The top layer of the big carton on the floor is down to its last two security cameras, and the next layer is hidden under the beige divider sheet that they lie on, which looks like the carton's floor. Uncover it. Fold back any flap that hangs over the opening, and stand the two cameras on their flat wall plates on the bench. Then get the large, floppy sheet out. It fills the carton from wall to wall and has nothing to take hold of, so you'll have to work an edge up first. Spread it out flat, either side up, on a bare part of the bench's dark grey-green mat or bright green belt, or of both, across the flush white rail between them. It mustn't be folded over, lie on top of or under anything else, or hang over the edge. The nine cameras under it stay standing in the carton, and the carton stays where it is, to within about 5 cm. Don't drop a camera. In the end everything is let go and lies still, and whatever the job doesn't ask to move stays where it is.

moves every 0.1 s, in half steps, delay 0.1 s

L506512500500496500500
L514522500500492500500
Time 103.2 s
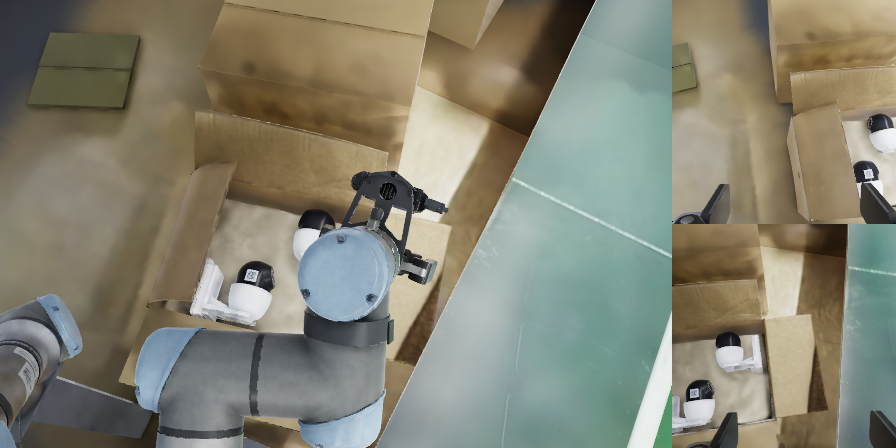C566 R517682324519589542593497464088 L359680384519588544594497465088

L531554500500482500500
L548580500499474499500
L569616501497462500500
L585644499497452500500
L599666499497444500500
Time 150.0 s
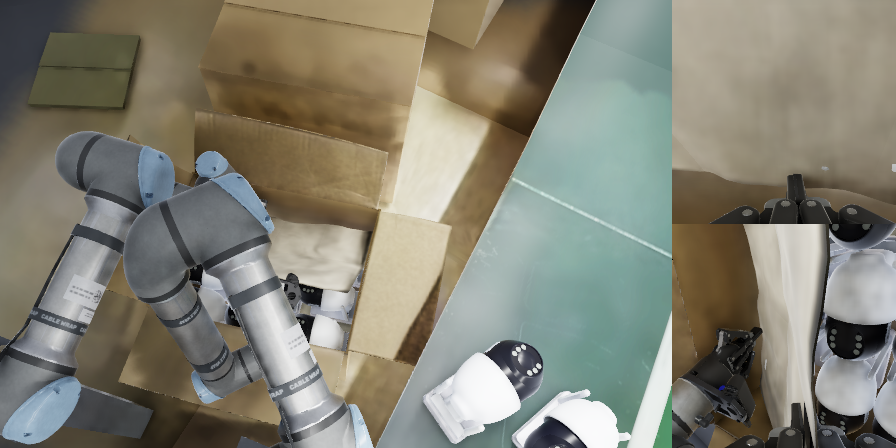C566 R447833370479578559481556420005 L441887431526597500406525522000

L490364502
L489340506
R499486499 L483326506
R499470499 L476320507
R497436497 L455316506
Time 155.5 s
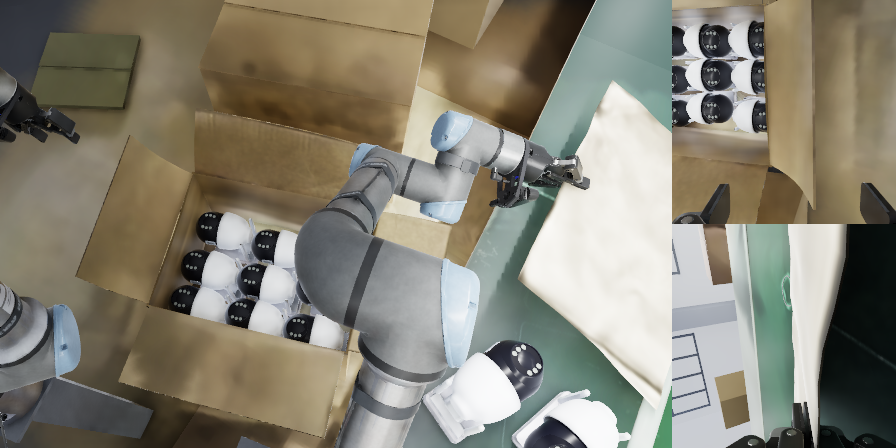C566 R623744381591539486464591520005 L352762418526596499406526522088

R483614509
R486598509
R487586507
R490558504
R494536503
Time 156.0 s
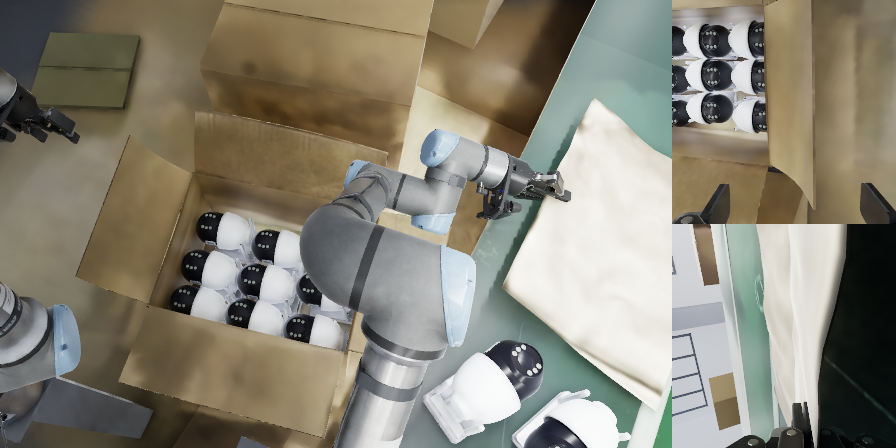C566 R621759382591539486464591520005 L352762418526596499406526522088

R497518500
R500508500
hold
hold
hold
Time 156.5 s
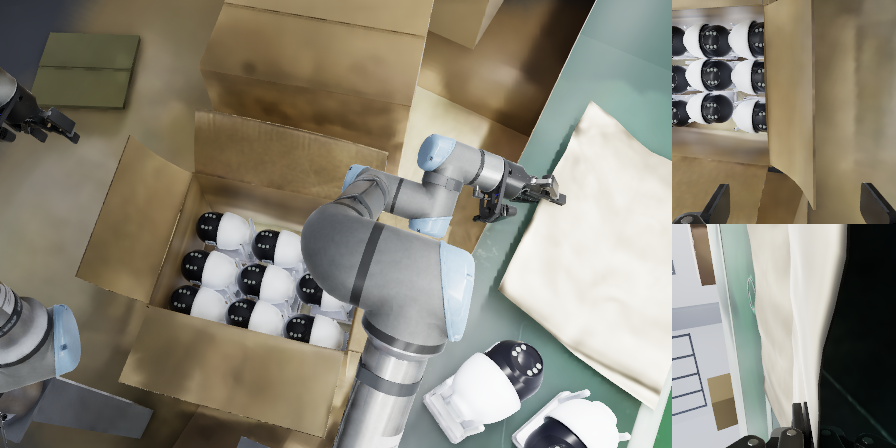C566 R620763383591539486464591520005 L352762418526596499406526522088

hold
hold
R499506501501500499540
R499516501501500499540
R494526503500500500540
R493534504500500500540
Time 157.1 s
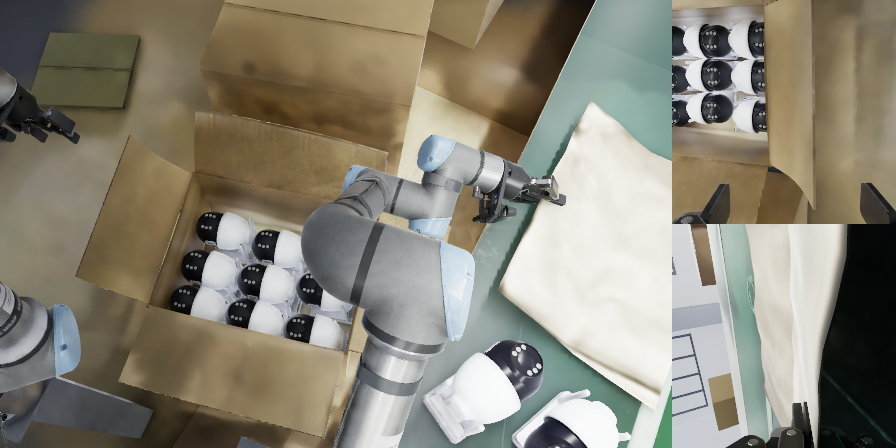C566 R620764383591538486465591521008 L352762418526596499406526522088

R485536510500500500534
R475534514500500500518
R458526526
R444518534
R431510539
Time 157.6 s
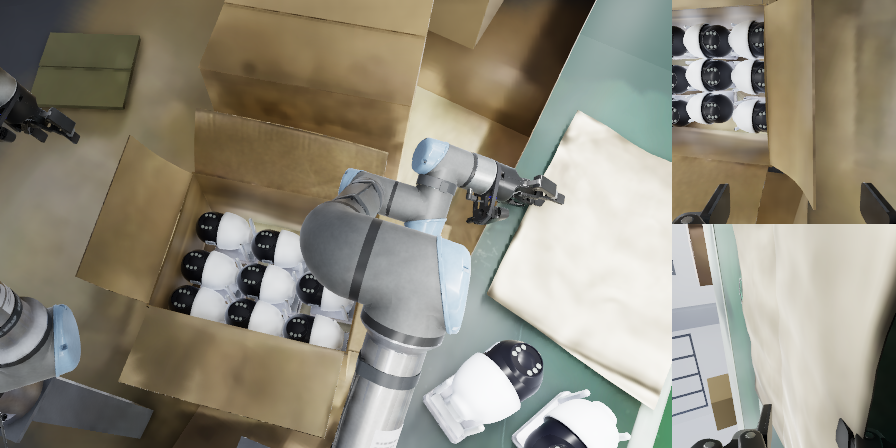C566 R617769385591538486465591521045 L352762418526596499406526522088

R424502540
R416482540
R407464538
R389434536500500500540
R370410535500500500540
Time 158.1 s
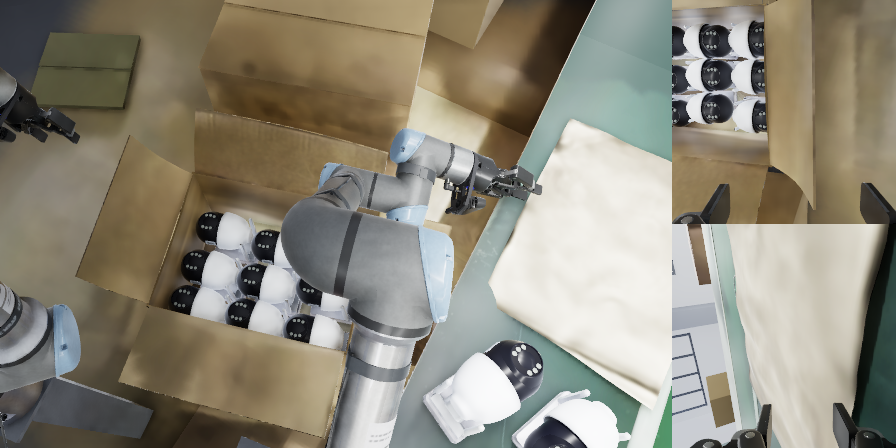C566 R606768390591538486465591521045 L352762418526596499406526522088

R367398532500500500540
R367396530500500500540
R391414522500500500534
R414430516500500500519
R445454510
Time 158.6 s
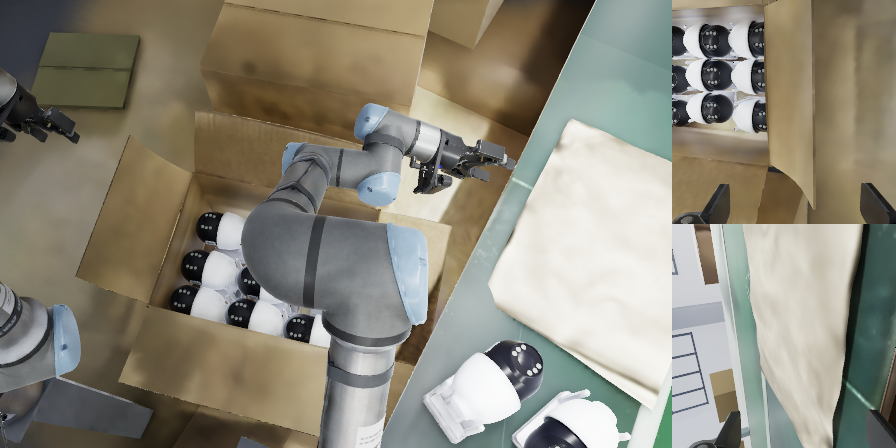C566 R588755396591538486465591521085 L352762418526596499406526522088

R466472506
R482484502
R490490502
R496494501
R497496500
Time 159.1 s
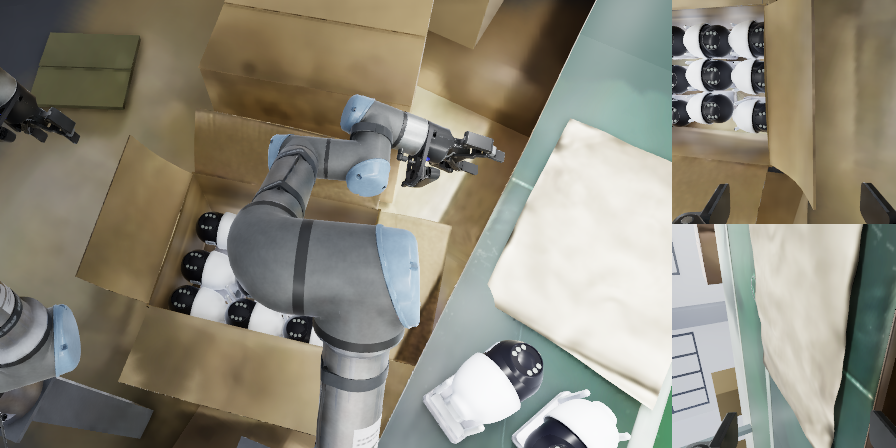C566 R582751396591538486465591520088 L352762418526596499406526522088

R499496501
hold
hold
hold
hold
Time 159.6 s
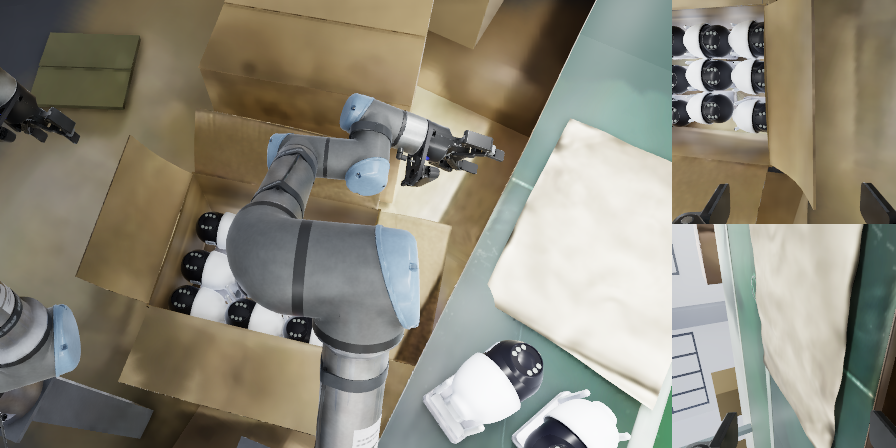C566 R582750397591538486465591521088 L352762418526596499406526522088

hold
hold
hold
hold
hold
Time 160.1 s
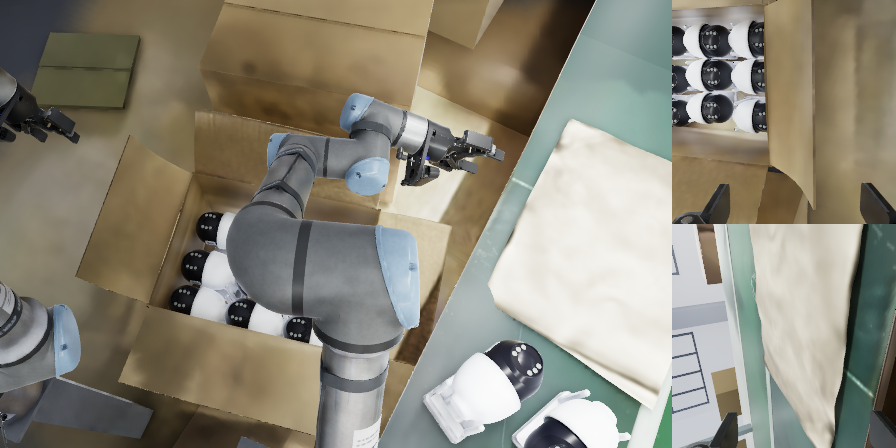C566 R582750397591538486465591521088 L352762418526596499406526522088

hold
hold
hold
hold
hold
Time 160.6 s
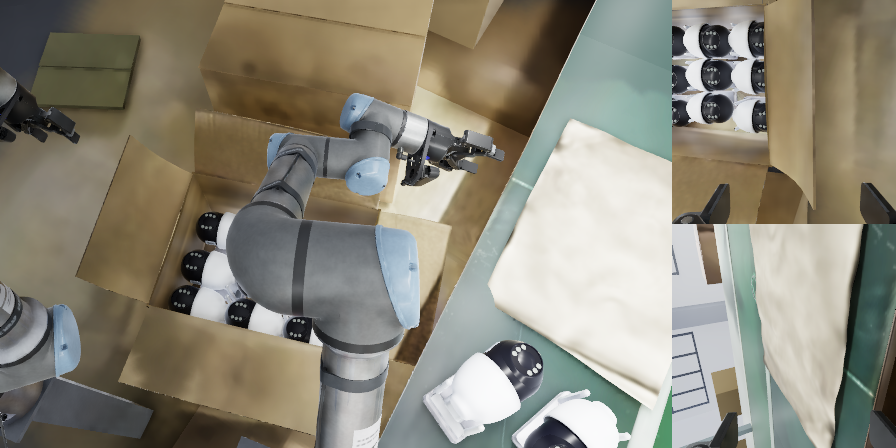C566 R582750397591539486465591521088 L352762418526596499406526522088

done
